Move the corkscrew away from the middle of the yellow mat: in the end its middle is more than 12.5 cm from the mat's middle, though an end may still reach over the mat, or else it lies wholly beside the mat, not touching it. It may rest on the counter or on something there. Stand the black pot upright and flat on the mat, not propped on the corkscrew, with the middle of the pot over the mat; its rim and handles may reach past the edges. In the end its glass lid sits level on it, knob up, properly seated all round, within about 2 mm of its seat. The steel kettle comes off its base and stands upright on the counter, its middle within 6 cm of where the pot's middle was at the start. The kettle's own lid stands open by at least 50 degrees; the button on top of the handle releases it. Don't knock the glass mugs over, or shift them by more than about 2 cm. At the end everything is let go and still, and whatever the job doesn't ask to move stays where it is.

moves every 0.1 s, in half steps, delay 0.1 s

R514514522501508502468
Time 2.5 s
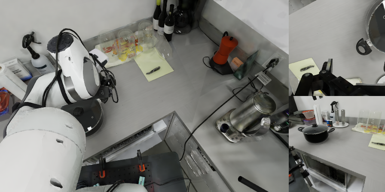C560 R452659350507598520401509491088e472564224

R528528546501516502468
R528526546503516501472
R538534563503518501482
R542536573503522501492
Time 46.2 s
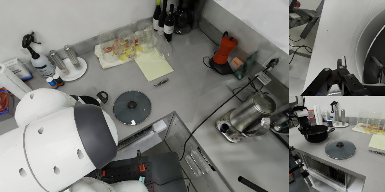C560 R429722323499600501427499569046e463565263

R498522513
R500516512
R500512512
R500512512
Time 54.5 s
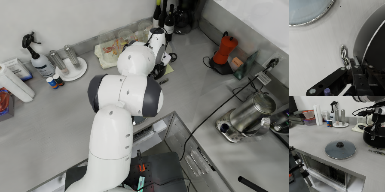C560 R513721415500600497479503598005e486605312

R526530527506508499495
R526528527506508499495
R526522527507508500496
R525518525507508500496
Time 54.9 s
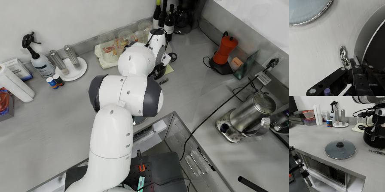C560 R513722415500600497479503598005e486606312

R523518523506508499496
R523518523506508499496
R523518523506508499496
R521516520506508499496
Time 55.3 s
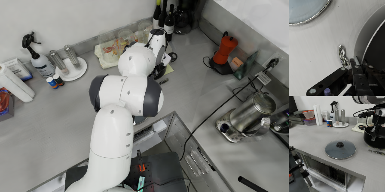C560 R514723416500600498479502598005e486607313

R516512514504508500496
R509508506
R503504501
R498502497
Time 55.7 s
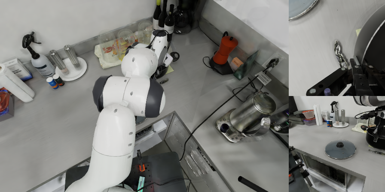C560 R517724419500600501483499598005e488609313

R497502495
R497502495
R499502494
R499502494
R499502494
R499502494
R499502494
R499502494
R499502494
R499502494497498499530
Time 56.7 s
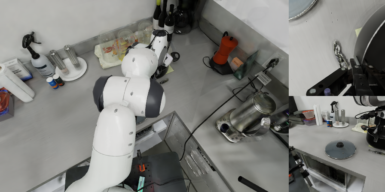C560 R517724419500600501484499599005e488609313

R499502494497498499530
R499502494498498501527
R497498495498500501517
R498494497498500501508
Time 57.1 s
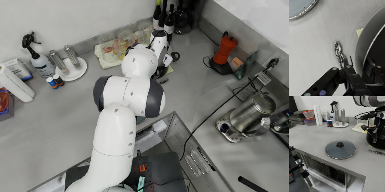C560 R517725419500600500483500598031e488610314

R499494498
R499494498
R500494500
R498492501
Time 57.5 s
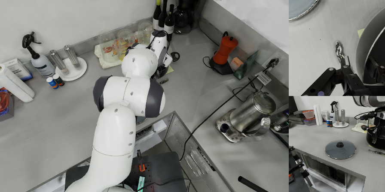C560 R516726418500600500483501598035e488610314

R498492501
R498494501
R498494501
R500464500
R500434500
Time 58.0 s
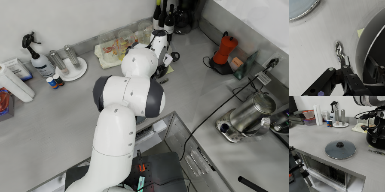C560 R516725418500600499483501598035e488609313

R491402489502494499500
R483382475503486498500
R467400450506474494538
R454426425505466490538
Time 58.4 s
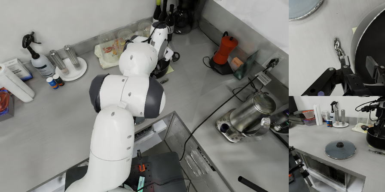C560 R516711419500600501480499598036e487603310

R455456418504466491534
R449482412508462490525
R447496408510458489515
R455502418510462489506
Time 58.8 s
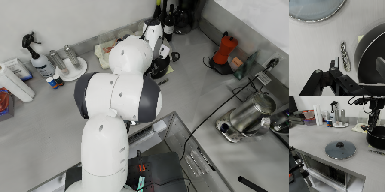C560 R509703410503600502465499594070e483590302

R451506413513460490500
R448508415513460490500
R453510419513462490500
R449510416513460490500
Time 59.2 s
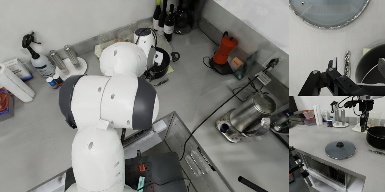C560 R502705399507600506448499586072e480582294

R446510416515458491500
R450508422514462492500
R449506421514460492500
R447506420514458492500
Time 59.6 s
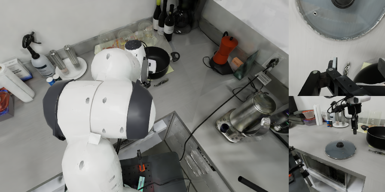C560 R495707389510599511434498575072e478576286

R449504428514462492500
R447504425514460492500
R446502427514460492500
R451500431515462493500
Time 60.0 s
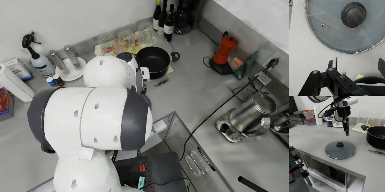C560 R487710378512598516421499561072e476572280

R465496451512474497500
R472494458512478497500
R476494468511480498500
R476494472511482498500
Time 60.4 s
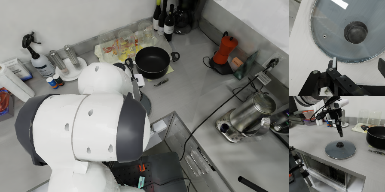C560 R482711370512597520413500550072e475569275

R475496475511484498500
R477494481511488498500
R479494485510490501500
R481492488508490502500
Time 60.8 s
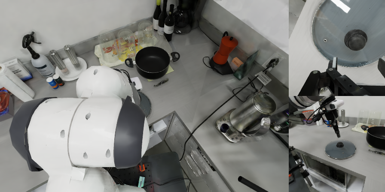C560 R480712365513597522410502543072e475568273

R481492488508490502500
R482492490510490501500
R484492493510492501500
R486492497508496502500
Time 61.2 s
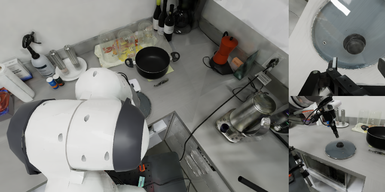C560 R478712363513596524408503539072e475568272

R488492500508498505500
R489490505508498505500
R491490505508498505500
R491490505507498503500
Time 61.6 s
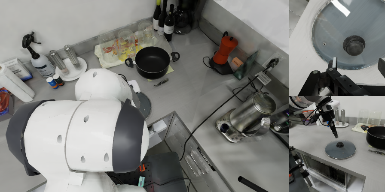C560 R478712362512596525407502538072e474568271

R492492502505498504500
R494494501
R497496499
hold
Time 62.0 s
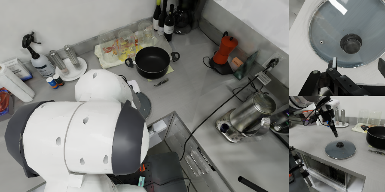C560 R477711363511596527407500537072e475567271

hold
hold
hold
hold
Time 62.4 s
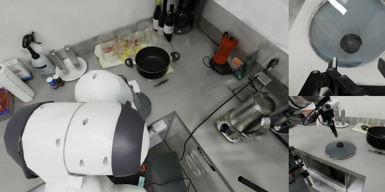C560 R477711363510596527407499537072e475567270

hold
hold
hold
R502532508
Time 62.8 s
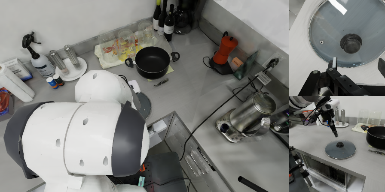C560 R477711363510596527407499537072e475568271

R504558514
R505562516
R506574522
R507572531
R506570534
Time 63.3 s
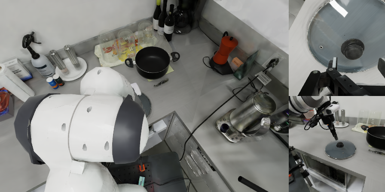C560 R477717362509596527407499536072e474570276

R505556532
R505550527
R505544527
R506538525
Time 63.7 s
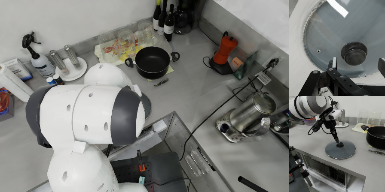C560 R478724364509596527407499536072e473574284

R505538523
R505534520
R504534518
R504534518
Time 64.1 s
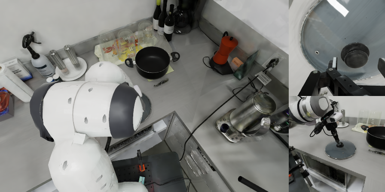C560 R478727366509596527407499536072e471576287

R504532518
R503528517
R504522514
R503518512
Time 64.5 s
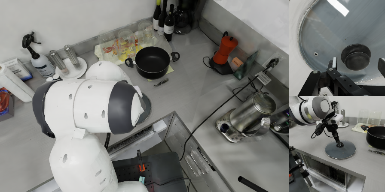C560 R478729367510596527407499536072e471578290

R502516511
R502514511501502497460
R502514511501502497460
R501514509501502497460
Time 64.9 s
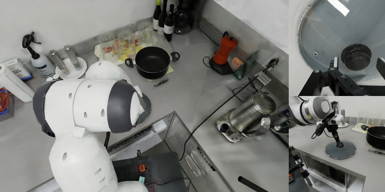C560 R479730367510596527407499537063e470579290

R500512507500502500460
R500508504500500500460
R503506501500500500460
R503506498498500501460
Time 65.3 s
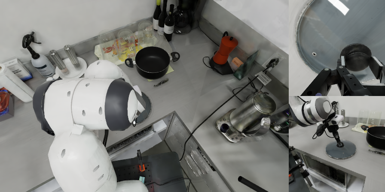C560 R478730368511596528407500537046e469580292

R502506496498500501460
R502506496
R502506496
R502506496
R502506496
R502506496
R502506496
R502506496
R502506496
R502506496
R502506496
R502506496
R502506496
R502478496
R502450496
R502404496
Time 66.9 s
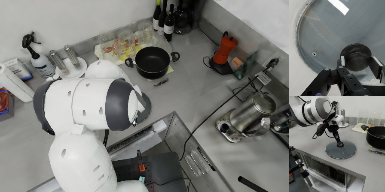C560 R478730368510596528407499537046e470579291

R502360496
R506318494
R508340486
R509334473501498495490
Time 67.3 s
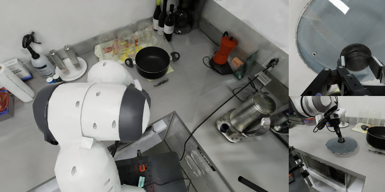C560 R478719372509596527408498539046e475574283

R518346491
R528348516
R536376544
R541408564
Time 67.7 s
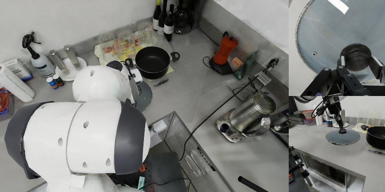C560 R480701375510596527408499539046e475567271

R541440576
R528462558
R528476565
R529480574
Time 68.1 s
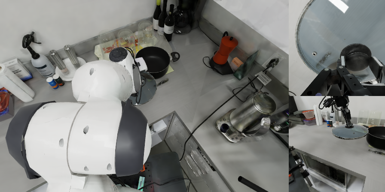C560 R486694384512595528408500539046e476568271

R534478587
R528476572
R528474577
R527474579
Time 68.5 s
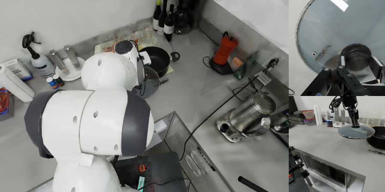C560 R490695394512595528408500539046e477572279

R531472589
R523472573
R525472576
R526472580497496502490
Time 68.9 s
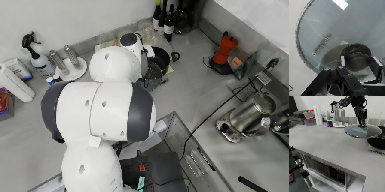C560 R495696405513595528408501539046e478576287

R529470590498494504490
R521468574498494504490
R522470578499496503490
R524470581
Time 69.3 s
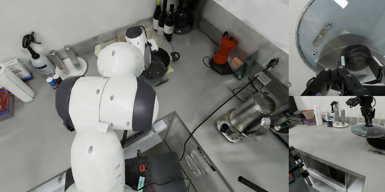C560 R500696415513595527408501539046e480582294

R527470591499496505490
R520468575499496505490
R523468580499496505490
R523468584499494505490
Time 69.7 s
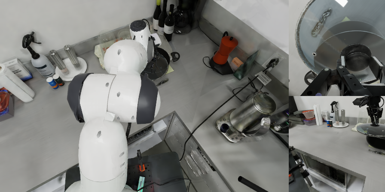C560 R505696426514595527408502539046e482589301

R523468587499494505490
R519466577499494505490
R517472570500496507490
R511474561500496507490
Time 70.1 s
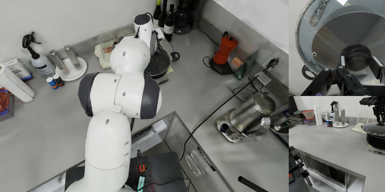C560 R509697436514595527408503539046e484597307

R508476551500496507490
R506474545501494506490
R502472538501494506490
R501468532500494507490
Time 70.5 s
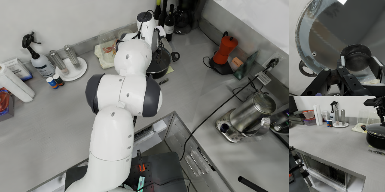C560 R511699442514595527408503539046e485604311

R501466528500496507490
R499466526500496507490
R500466523500496507490
R498466520500494507490
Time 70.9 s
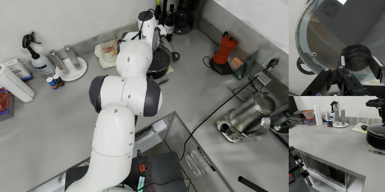C560 R513700446515595527408503539046e486609314

R497464514500494507490
R495462510500494507490
R494460506500496507490
R492458502500496507490
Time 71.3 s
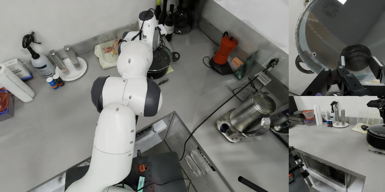C560 R513700447515595527408503539046e486612315

R491458501498496508490
R491460501498496508490
R493462500500496507490
R496472498
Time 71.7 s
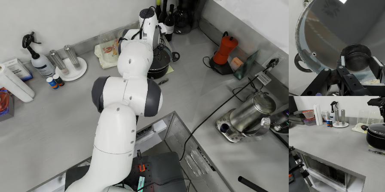C560 R513698448512596527408501538046e486612315

R499484494
R498494492
R498500492
R496502493
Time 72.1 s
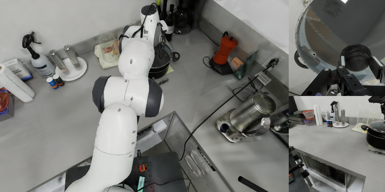C560 R513695449511596527407500537046e487611315

R499502494
R499502494
R499502494
R500500496
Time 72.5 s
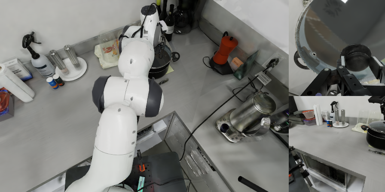C560 R512695448510596527407500537046e487611315

hold
hold
hold
hold
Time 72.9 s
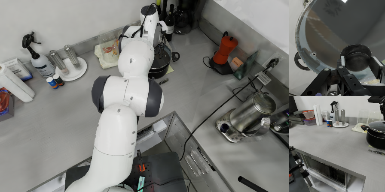C560 R512695447510596526407500537046e487610314

R502502503
R502502503
R499514503
R497522502
R496524500
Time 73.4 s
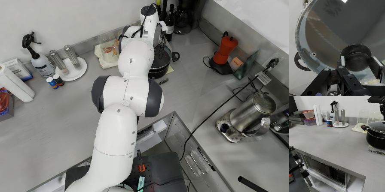C560 R512696447510596526407500537046e487610314

R497526502
R498524504
R499524505
R500520507
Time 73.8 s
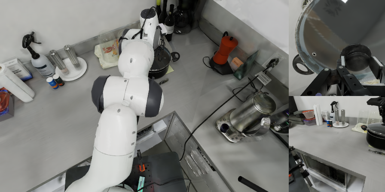C560 R511699446510596526407500537046e487610314

R501522509
R502524511
R503520512
R503520512
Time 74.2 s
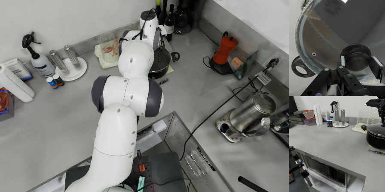C560 R511701446510596526407500537046e487610314

R504518514
R504514514
R504512514
R504512514
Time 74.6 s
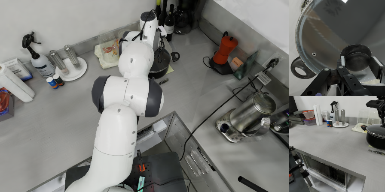C560 R511702446510596526407499537046e487611314

R504512514
R504512514
R503510512
R503506512
R502502511
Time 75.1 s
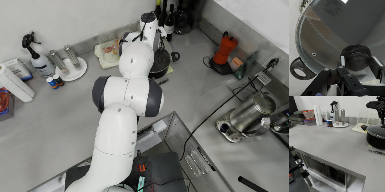C560 R511703446510596527407499537046e487611315

R502498511
R500496507
R502498503
R502498499
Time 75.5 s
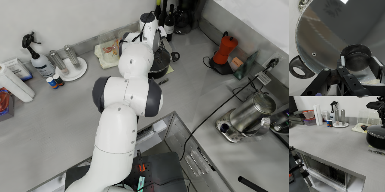C560 R511703448510596528407499538046e486613315

R502500496
R501500495
R501500495
R500500496
R500502493
R498502489
R498502489
R498502489
R498504489
R498504489
R498506492
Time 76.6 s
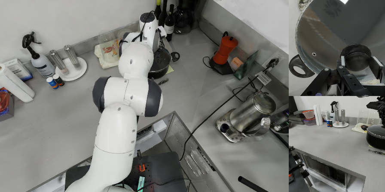C560 R512703448511595528407500537046e486613315

R498504492
R499504494
R498502497
R499504498
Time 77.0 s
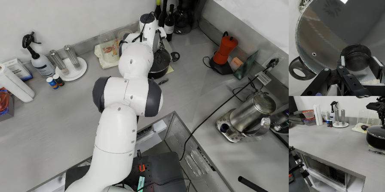C560 R511704447511596527407500538046e486613315

R499506498
R499510498
R499514498
R499514498
R499512498
R499510498
R500510500
